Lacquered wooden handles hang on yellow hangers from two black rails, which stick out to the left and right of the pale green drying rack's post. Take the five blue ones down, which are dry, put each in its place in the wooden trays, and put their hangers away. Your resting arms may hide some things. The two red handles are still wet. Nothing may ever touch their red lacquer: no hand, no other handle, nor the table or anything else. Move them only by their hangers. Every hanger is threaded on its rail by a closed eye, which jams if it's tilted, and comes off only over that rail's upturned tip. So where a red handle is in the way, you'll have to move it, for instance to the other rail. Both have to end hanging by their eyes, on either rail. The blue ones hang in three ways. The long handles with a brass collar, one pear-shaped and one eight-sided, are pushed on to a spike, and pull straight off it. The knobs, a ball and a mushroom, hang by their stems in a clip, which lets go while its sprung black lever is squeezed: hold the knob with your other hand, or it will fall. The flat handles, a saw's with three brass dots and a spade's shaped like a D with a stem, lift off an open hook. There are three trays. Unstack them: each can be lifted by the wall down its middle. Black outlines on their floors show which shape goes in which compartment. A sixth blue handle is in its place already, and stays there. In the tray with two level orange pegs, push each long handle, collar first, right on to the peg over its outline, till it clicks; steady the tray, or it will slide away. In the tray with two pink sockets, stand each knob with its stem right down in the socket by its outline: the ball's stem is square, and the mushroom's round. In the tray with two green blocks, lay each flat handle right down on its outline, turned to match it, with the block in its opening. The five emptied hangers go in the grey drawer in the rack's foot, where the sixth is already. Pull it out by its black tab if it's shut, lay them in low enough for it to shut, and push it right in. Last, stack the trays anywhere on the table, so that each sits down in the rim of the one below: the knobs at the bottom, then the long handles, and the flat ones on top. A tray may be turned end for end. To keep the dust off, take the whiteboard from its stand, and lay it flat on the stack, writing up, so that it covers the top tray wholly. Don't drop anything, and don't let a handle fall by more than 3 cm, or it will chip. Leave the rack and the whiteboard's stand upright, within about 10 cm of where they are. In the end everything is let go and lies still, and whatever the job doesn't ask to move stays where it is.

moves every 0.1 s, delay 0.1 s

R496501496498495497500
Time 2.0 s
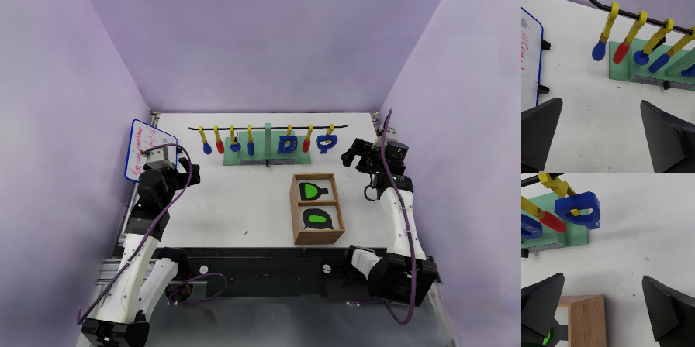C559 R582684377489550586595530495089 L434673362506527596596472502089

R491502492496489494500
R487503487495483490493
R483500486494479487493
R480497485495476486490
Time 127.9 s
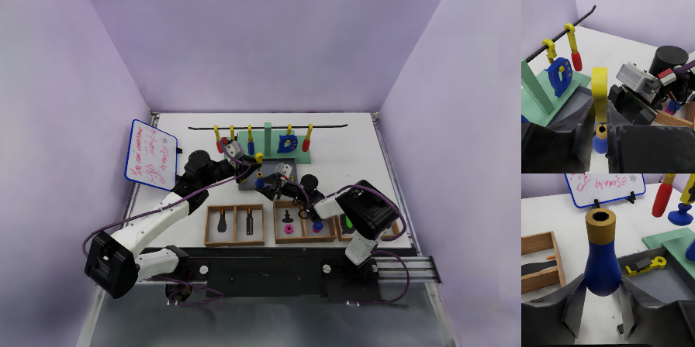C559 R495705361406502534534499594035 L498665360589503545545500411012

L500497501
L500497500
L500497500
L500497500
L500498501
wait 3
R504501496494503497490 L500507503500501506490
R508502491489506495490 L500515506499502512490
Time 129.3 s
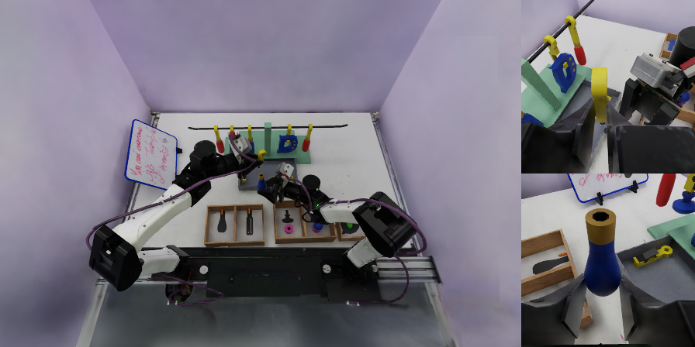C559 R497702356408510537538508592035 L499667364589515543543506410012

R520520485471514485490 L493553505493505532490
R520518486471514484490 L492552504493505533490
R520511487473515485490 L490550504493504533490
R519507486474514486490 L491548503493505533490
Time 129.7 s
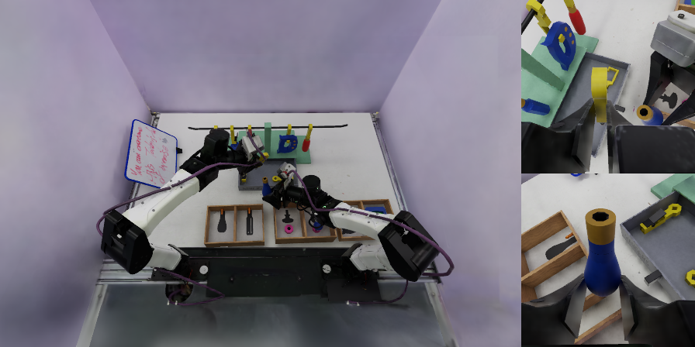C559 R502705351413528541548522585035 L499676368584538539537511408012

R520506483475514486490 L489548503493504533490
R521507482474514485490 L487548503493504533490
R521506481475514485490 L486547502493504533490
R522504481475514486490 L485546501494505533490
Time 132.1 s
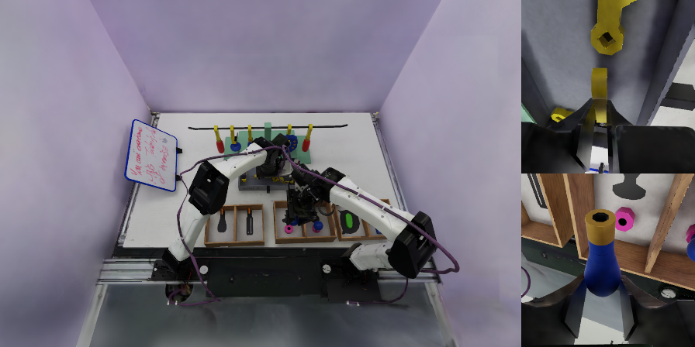C559 R526707324469595500595531505035 L498729383507598517504517401012

R502498498 L491506494497501504500
R502500498 L495502496498501503500
L496502496
L497502495
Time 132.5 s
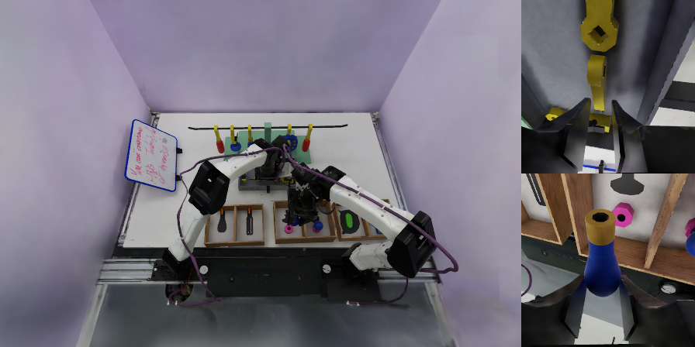C559 R526706323470595498595530503035 L496731382503599516502516401024

L498492496
L499484496
L500477497
L503477500
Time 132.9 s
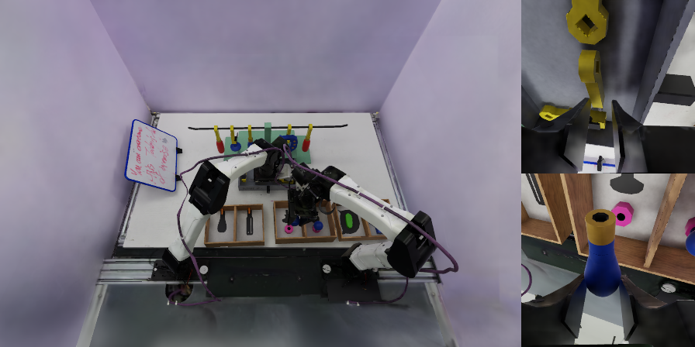C559 R526706323470595498595530503035 L494731380500599513502513401024

L505474502502500497500
L506475501503500497500
L506475501503500497500
L507473502503500496500
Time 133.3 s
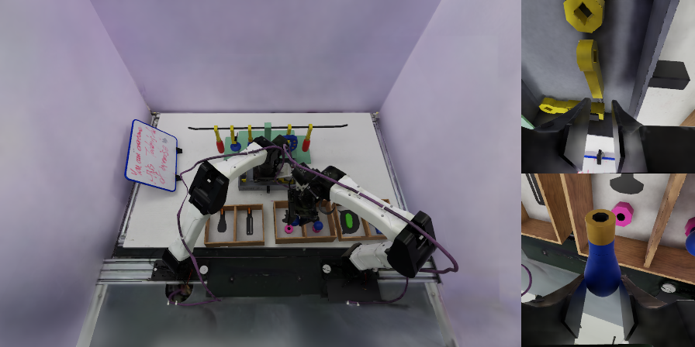C559 R527706323470595498595530503035 L494728380499599511501511401024

L507472503504500496500
L507471503504499496500
L506472503504499496500
L506473503504499496500
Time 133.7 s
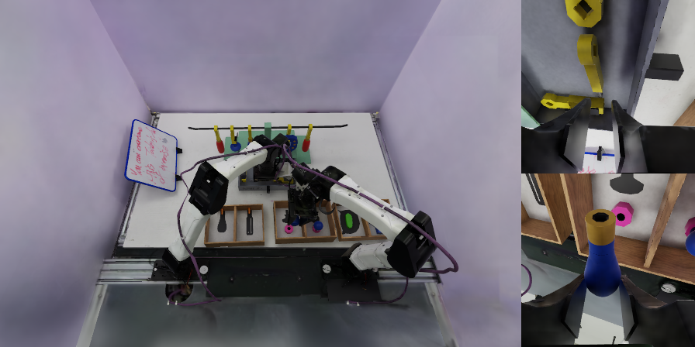C559 R527706323470595498595530503035 L494726379498599511501511401024

L506477503504499496500
L506479503504499496500
L507480504504499495500
L507480504504499495500
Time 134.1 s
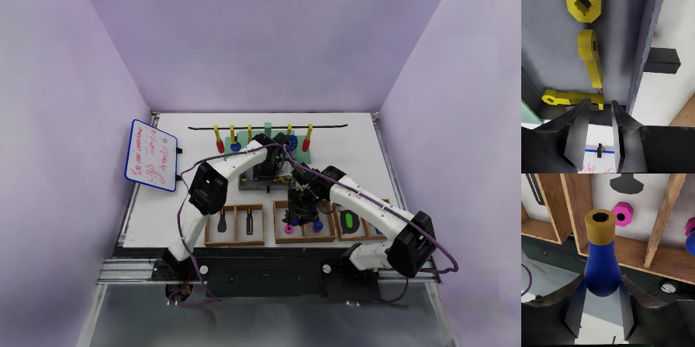C559 R527706323470595498595530503035 L494725379498599510501511401024

L508480504504499495500
L507481504504499495500
L505485502503499496500
L503489500502499497500
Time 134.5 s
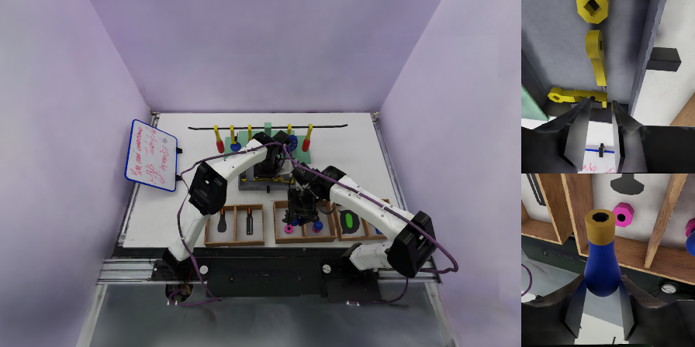C559 R526706323469595498595531503035 L495722380500599513501513401024

L502494500
hold
L501503500
L500503500
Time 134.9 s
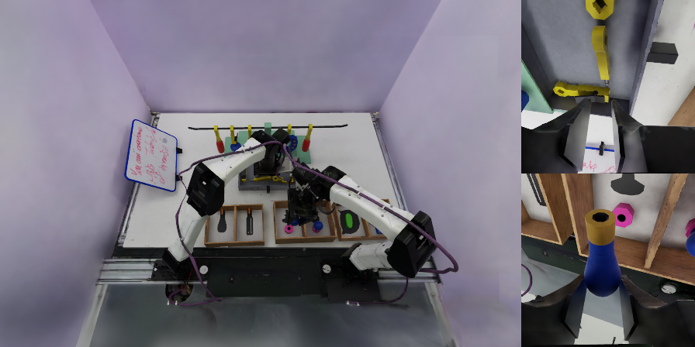C559 R526706323469595498595531503035 L495719380502599515502515401024

L500503500
L500503500
L500503500
L500503500
L500503500
L500503500
L500503500
L494503497498495498500
L488503493495489496500
L481503489493483494500
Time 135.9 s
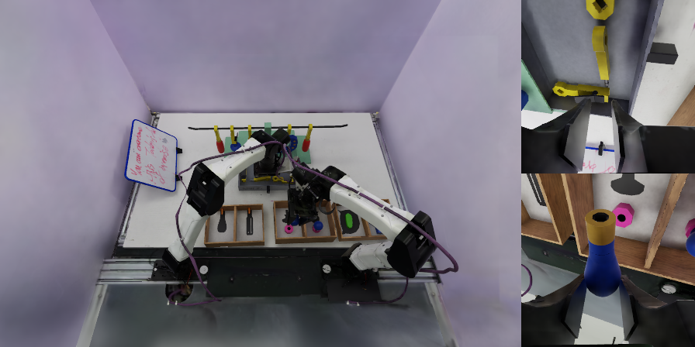C559 R526706323469595498595531503035 L495719380502599514504514401024

L477501486491479491500
L474496488492475489495
L476493490492474487495
L479494489492474487494
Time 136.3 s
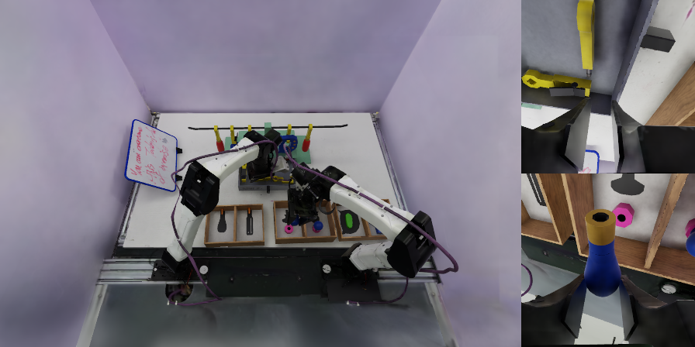C559 R526706323469595498595531503035 L488721376504600506522505403022

L481497487491475487500
L480500485491475487500
L480500485491475487500
L481499486491475487500
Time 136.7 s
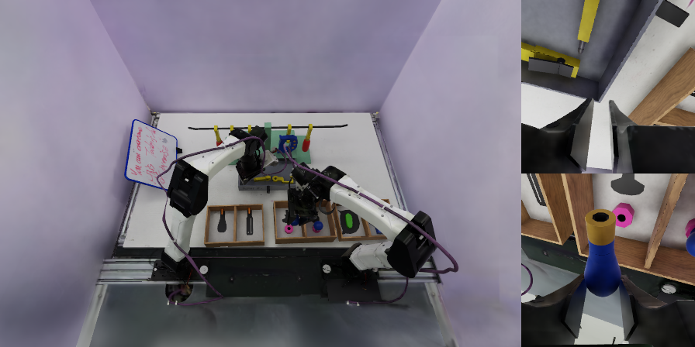C559 R526706323469595498595531503035 L481720372512599500545495411018

L482497488492474486500
L483498488491475486494
L482499486491475486494
L483499487491475486494
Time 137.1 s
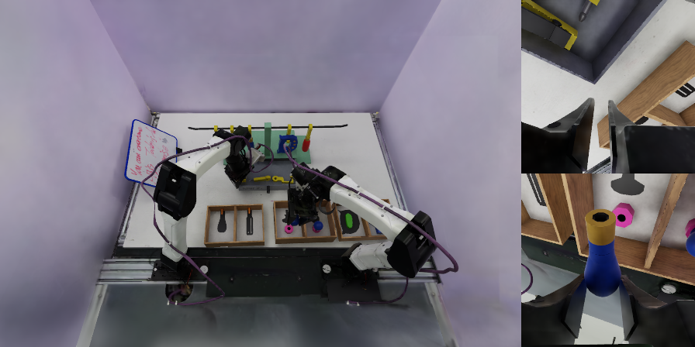C559 R526706323469595498595531503035 L474720368521598496564483425015

L483499486491475486500
R485502499 L483498487491476487500
R470505499 L484498488492476487500
R470505500 L490498491494482489500
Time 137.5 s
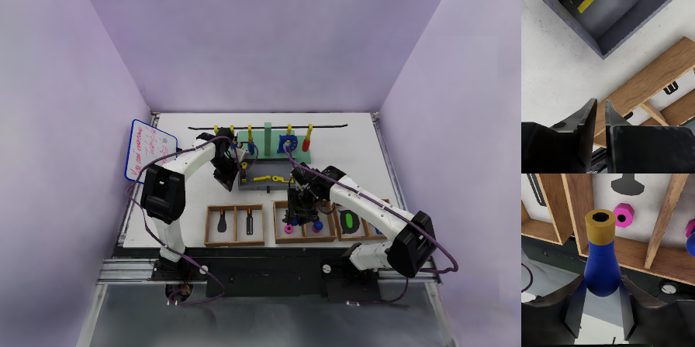C559 R525707323470595497595530503035 L466720364531595495578471444011

R462504502 L492499491495484490500
R459502505503503501490 L493499492495485490500
R454501506503504501490 L491500490494485490500
R449504504503503501490 L487500490494484489500
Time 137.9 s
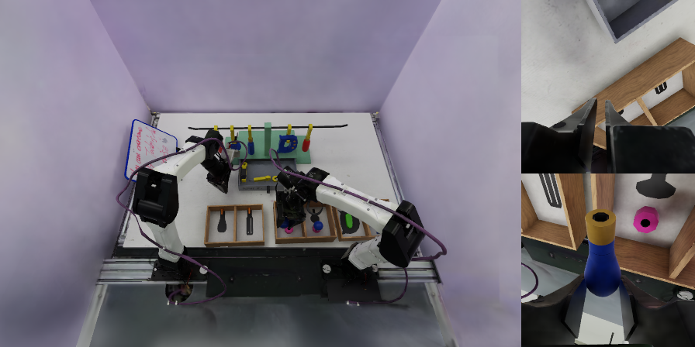C559 R515709322470595495595530505035 L462720362538593495584464460011

R449505505502504501490 L487499491494483489500
R451504506503504501490 L488499490494484489500
R450504505503504501490 L489499490494484490500
R450504505503504501490 L490499490495484489500
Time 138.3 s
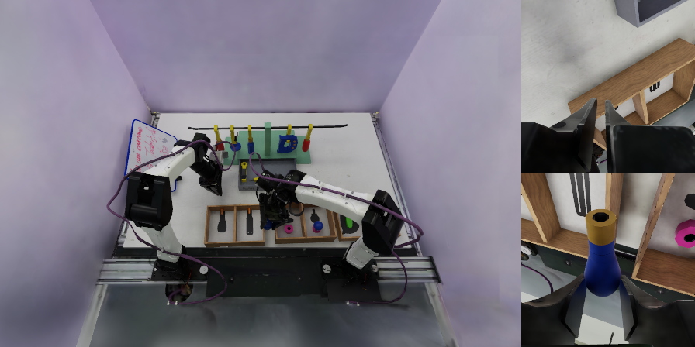C559 R501712321471595495595530505035 L457720359544590496587457476011

R451504504503504501490 L490499489495484490500
R451504504502504501490 L490499490495484490490
R451505503502504501490 L491499492495485490490
R452504503502504501490 L492499492495486490495
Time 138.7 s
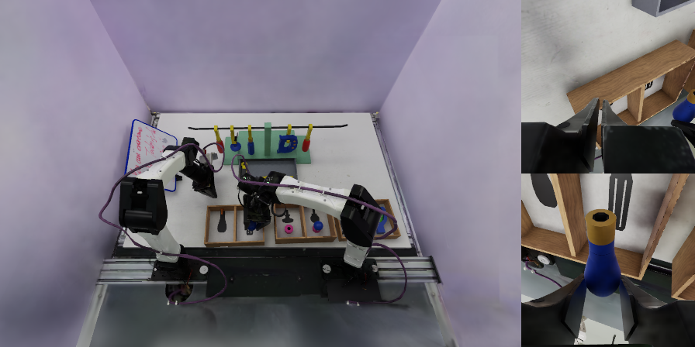C559 R487714322470595495595530505035 L453720357549587499587451492003

R452505502502503500490 L495500493496490492500
R455505501502503500490 L499500495498494493500
R460504500502503500490 L503499496500497494500
R470505499502503498490 L503500497500499495500
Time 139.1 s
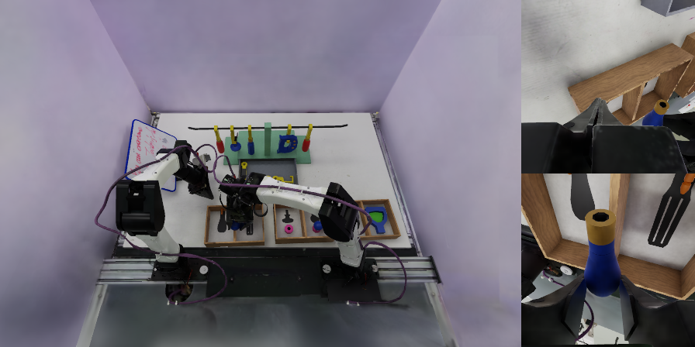C559 R472716322468595496595532505035 L450720356552585501585448502000

R477504499501503498490 L502500496500499495500
R482503499501503497490 L502500497500499496500
R487503498501503497490 L501500497500499496500
R490503497501502497490
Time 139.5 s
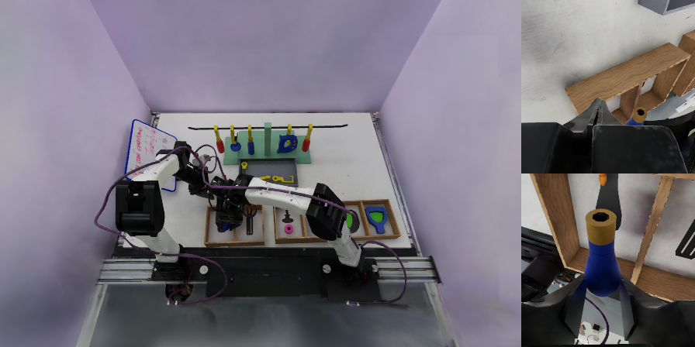C559 R464717323467595497594533504035 L451720355554584501584446503000

R492503496501502497490
R492502497501502497490
R492502498501502497490
R492503498501502497490
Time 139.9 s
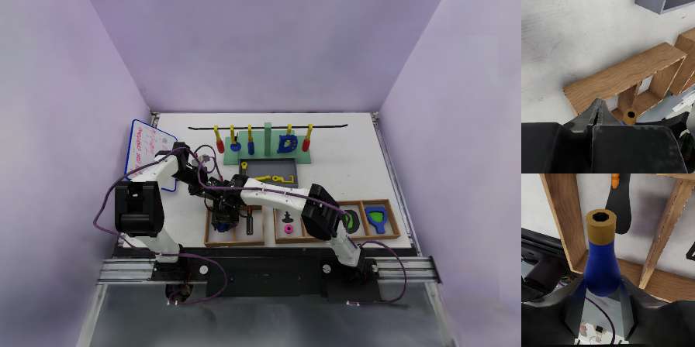C559 R461718322468595497595532504035 L451719355556583502582444503000

R494503497501501497490
R498503497501501497490
R500502497501501497490
R501501497501501497490
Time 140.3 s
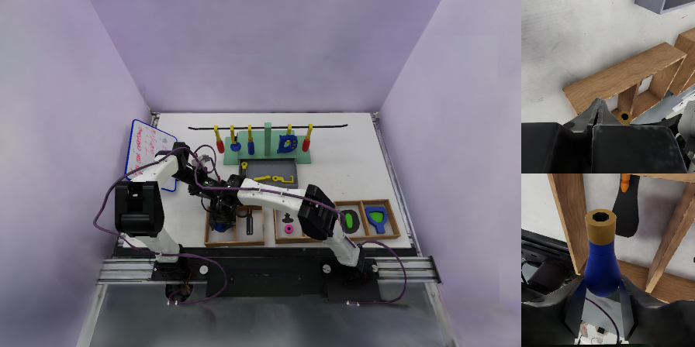C559 R459718322468595497595532504035 L451719355556583502582444503000

R501500497501501497490
R500500497501501497490
R500501498
R501502499
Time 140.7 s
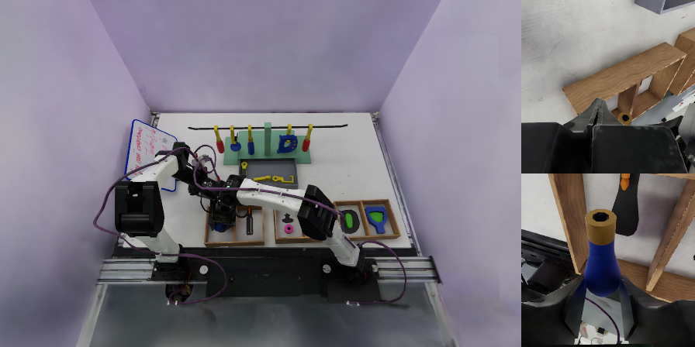C559 R459718322469595497595531504035 L451719355556583502582444503000

R502502500
hold
hold
hold
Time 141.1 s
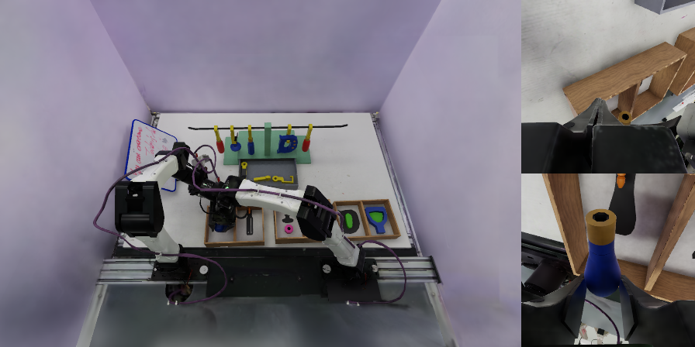C559 R459719322471596498596529503035 L451719355556583502582444503000

hold
R499509498498500501490 L501510496
R499517497496499501490 L501517494
R499520496496499501490 L501518494
R499524495495499501490 L501513498
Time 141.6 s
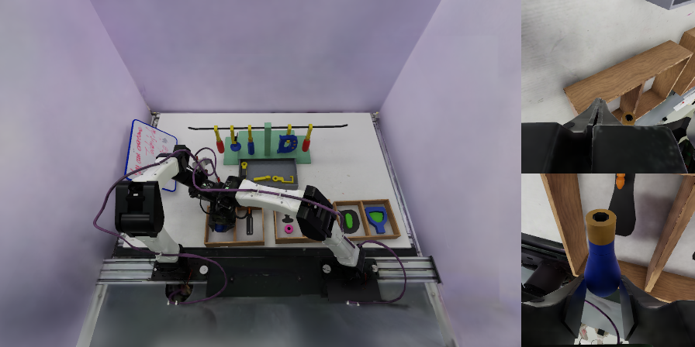C559 R459720321471596498596529503035 L451722353556583500582444504000

R498523494495498501490 L501507501
R497520495495498502490 L501505500
R496517495495498502490 L501504499
R497514496495498502490 L501502499
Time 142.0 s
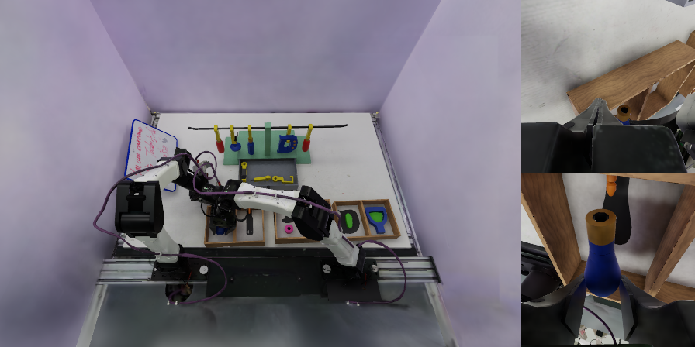C559 R459725320472596495596528503035 L451725352556583501582444503000

R498513497496499502490 L501502499
R499513498497499502490 L501501499
R500514498498499502490
R500513499498499502490
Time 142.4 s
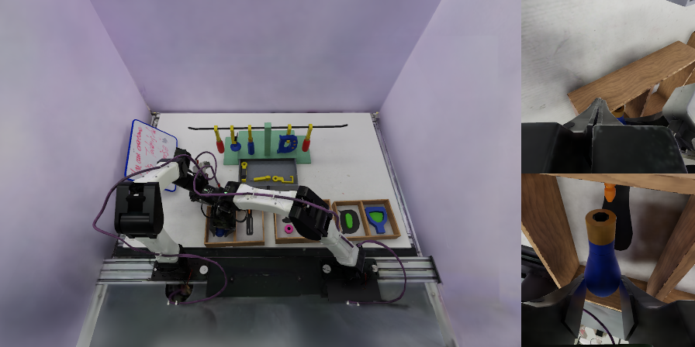C559 R459728320472596493596528503035 L451725352556583502582443503000

R500511499498499502490
R500508499498499502490
R500506499498499502490
R500506499497499501490
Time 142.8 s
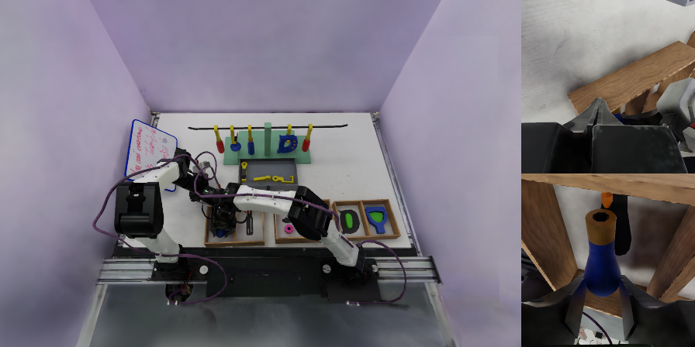C559 R459730320472596493596529503035 L451725352556583502582443503000

R501505499497499501490
R501505499497499501490
R501504500
R501503500
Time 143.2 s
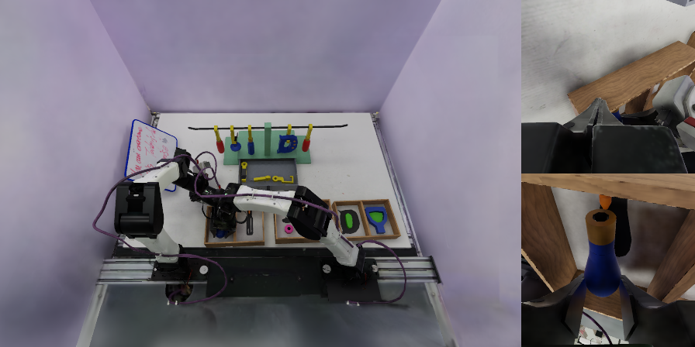C559 R459731319471595492596529502035 L451725352556583502582443502000

hold
hold
hold
hold
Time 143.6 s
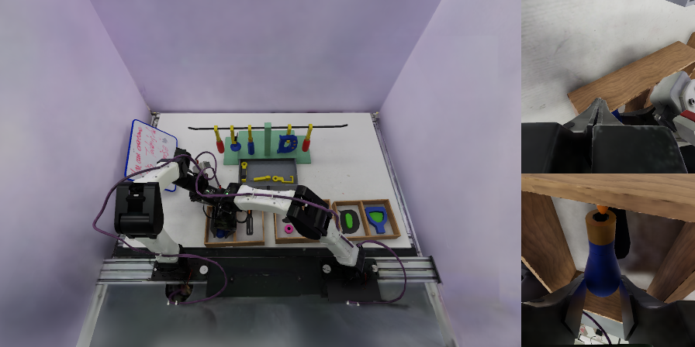C559 R459731320471595491595530502035 L451725352556583502582444503000

hold
hold
R501500500503502500490
R501500500506503500490
R500499500506503500490
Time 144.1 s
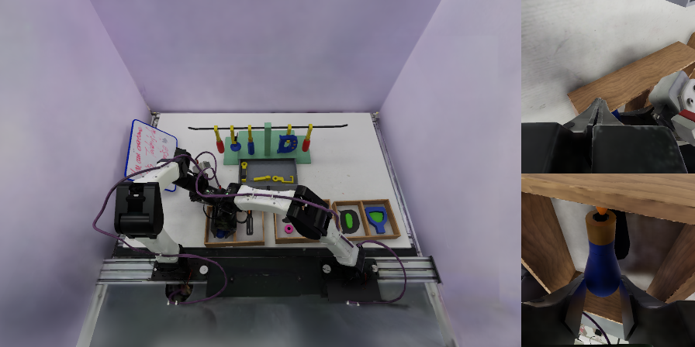C559 R459732319471595490595530503035 L451725352556583502583444503000

R499496502506503500490
R500496503505503500490
R500496503505502500490
R500496502505502500490
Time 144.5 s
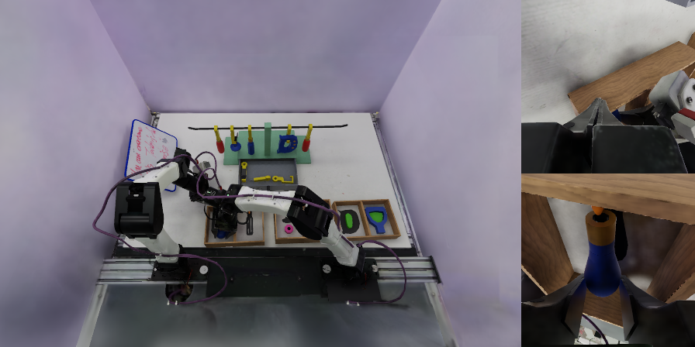C559 R459732319470595491595530503035 L451725352556583502583444503000

R500496502505502500490
R500496503504502500490
R500496503503502500490
R500496502
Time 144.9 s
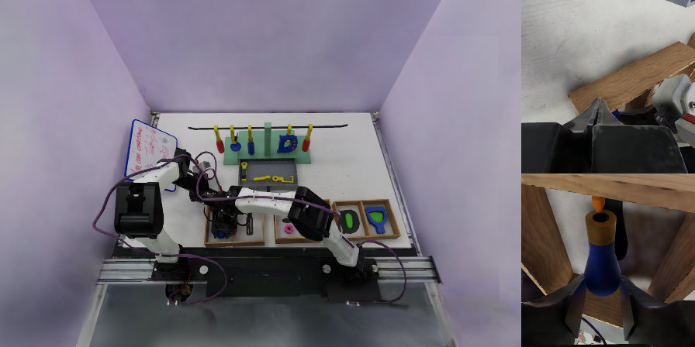C559 R459732319470595495595530503035 L451725352556583502583444503000

R500496502
R500496502
R500496501
R500496500
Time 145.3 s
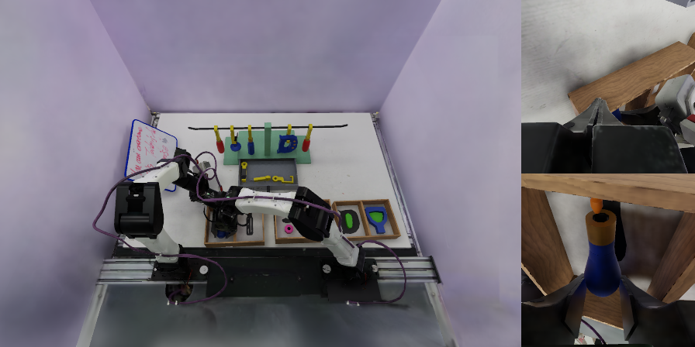C559 R459732320471596497596529502035 L451725352556583502583444503000

R499496499
R499496498
R499496498
R499496497
R499496497498498501490
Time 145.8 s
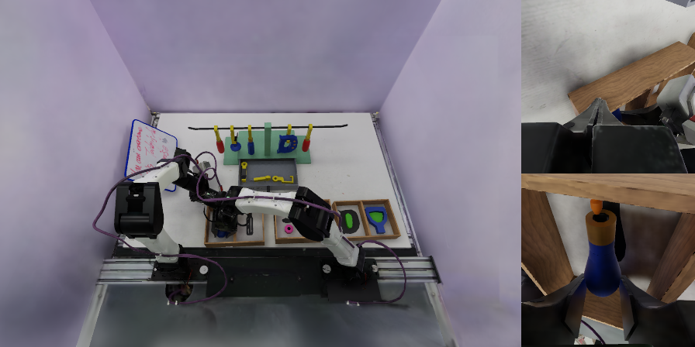C559 R459732320471596497596529502035 L451725352556583502583444503000

R499496497
R499498497
R499498497
R499498498
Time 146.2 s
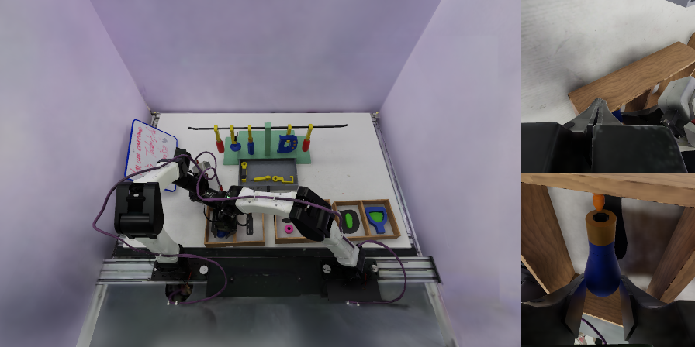C559 R459731320470595497595530502035 L451725352556583502583444503000

hold
R498499500
R498499501
hold
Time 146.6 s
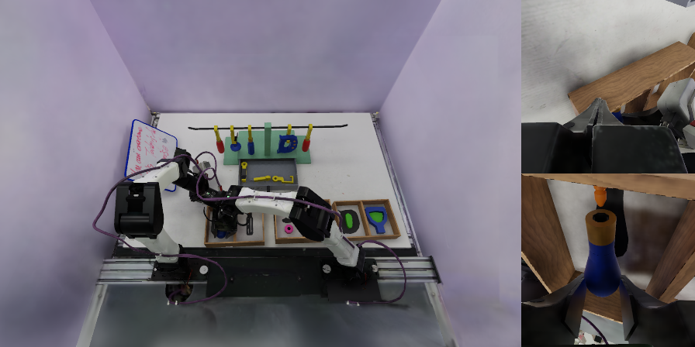C559 R459731319470595496595530503035 L451725352556583502583444503000

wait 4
R500502500
R500503500
R501503500
R501503500
R501503500
R501503500
R501503500
R500503500
R500503500
R500503500
R500503500
R500503500
R500503500
R500503500
R500503500
R501503500
R501502502 L501500499
R501502503 L501500497
R501503505 L501500497
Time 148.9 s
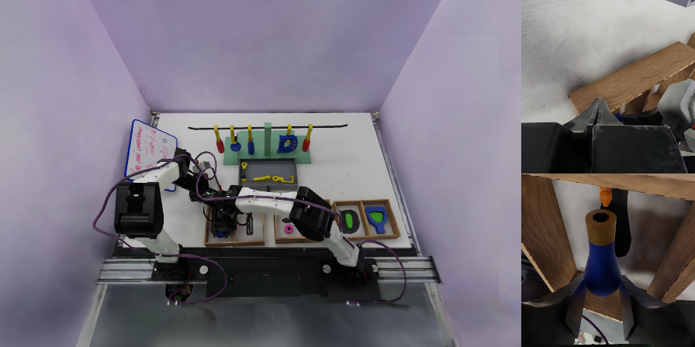C559 R459730320469595496595531503035 L451725352556583502583444503000

R501503507 L501500497
R501503509 L501501498
R500501511 L501501499
R499499511 L500501499
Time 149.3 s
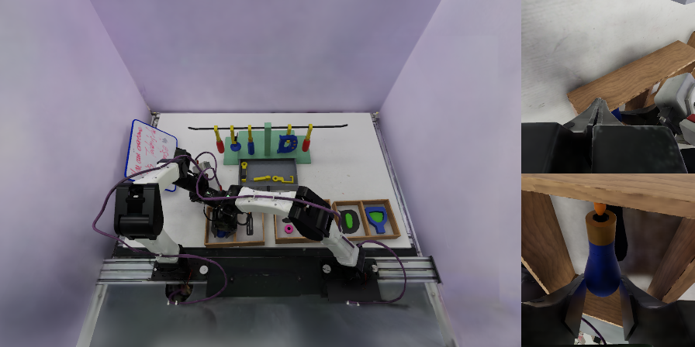C559 R459732320470595495595530503035 L451725351556583502583444503000

R498497512
R498497511
R499497509
R500497507
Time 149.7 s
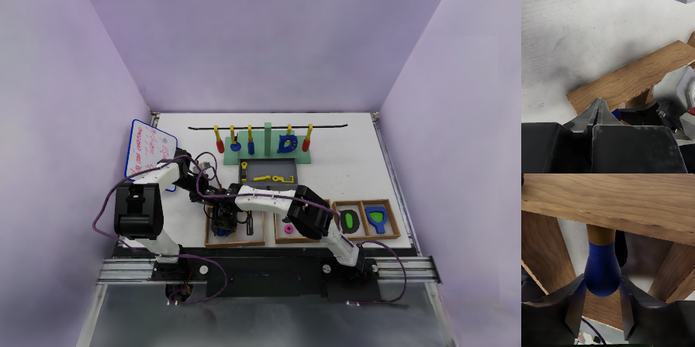C559 R459732322470595495595530503035 L451725351556583502583444503000

R500497505
R500497505
R500497505
R500497504
R501498502
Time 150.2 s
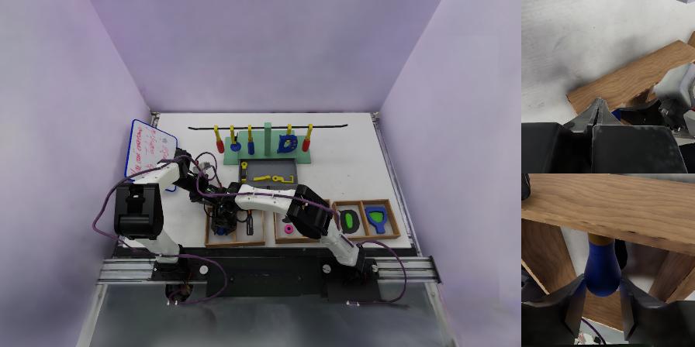C559 R459732323470595495595531503035 L451725351556583502583444503000

R501497501
R501498500
R500498500
R500498500
R500498500
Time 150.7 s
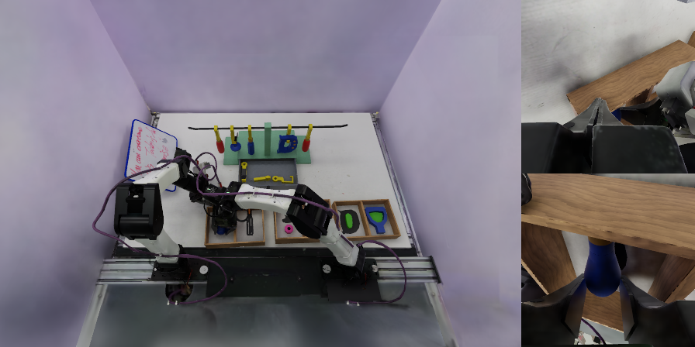C559 R459732323470595495595530503035 L451725351556583502583444503000

R500498500
R500498500
R500498500
R499498500
R500498500
R500498503 L501500499499499500500
R500499506 L501500497
R500499509501500500490 L501500496498499500500
R499499511 L501501494
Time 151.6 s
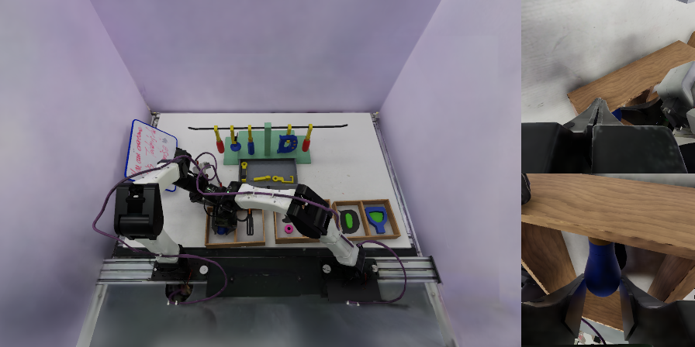C559 R459732323470595495595530503035 L451725351556583502583444503000

R498500513503500501490 L501500495
R498502515503500501490 L501500495
R497502515504500502490 L501499495
R497502515504501502490 L501499495
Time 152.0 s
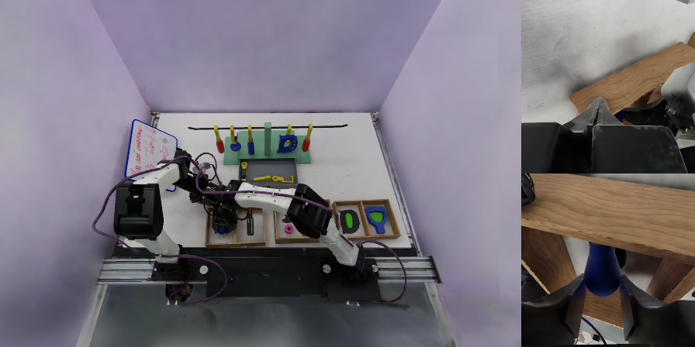C559 R460731324471596494596529504035 L451726351556583503583444504000

R496502514503501502490 L501500495
R496502513503501502490 L501500495
R496502513503501502490 L501500495
R496502514503501502490 L501500495
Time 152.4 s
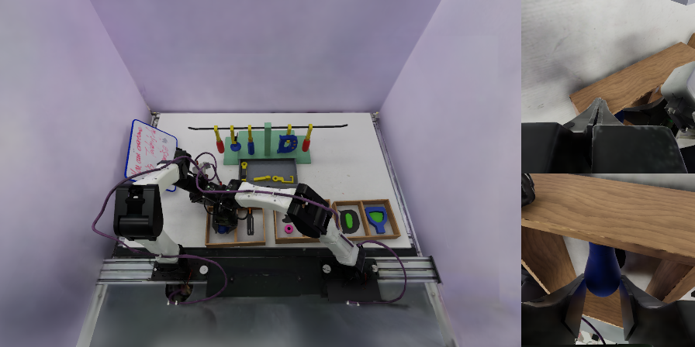C559 R460731324471596494596529504035 L451726351556583503583444503000

R496502513503502502490 L501500495
R496502512503502502490 L501500495
R497501508503501501490 L500500496
R497501506503501501490 L500499496
